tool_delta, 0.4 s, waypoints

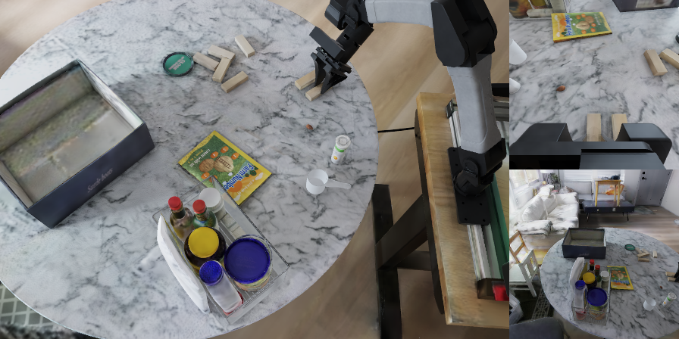R 173 888 703, -58 69 -43, -58 1 81, 21. Camera 905, -1 89 46, 100 1 0

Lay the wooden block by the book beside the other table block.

R499501498499502499494
